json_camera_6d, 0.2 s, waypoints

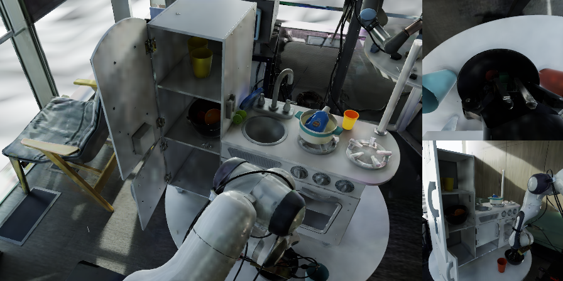R 225 478 1350, 2 72 70, -92 -27 30, 33. Camera 853, 0 -73 -69
{"arm": {"position": [0.225, 0.478, 1.350], "rotation": [-0.401, 0.644, -0.652, -0.916, -0.266, 0.301], "gripper": 0.033}}

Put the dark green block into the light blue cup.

{"arm": {"position": [0.222, 0.479, 1.349], "rotation": [-0.401, 0.641, -0.654, -0.916, -0.270, 0.297], "gripper": 0.000}}
